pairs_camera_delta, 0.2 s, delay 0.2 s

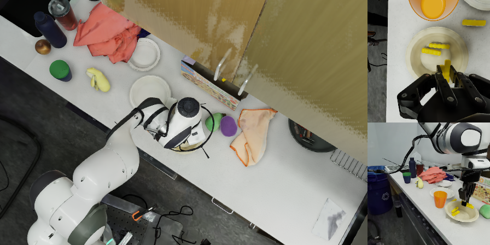R 15 34 1407, 0 24 97, 37 -90 22, 22. Camera 1460, 0 -20 -98

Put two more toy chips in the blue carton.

position x=-8 y=-15 z=-28 rotation rx=+1.8 ry=-0.2 rz=+0.1 grip=-22
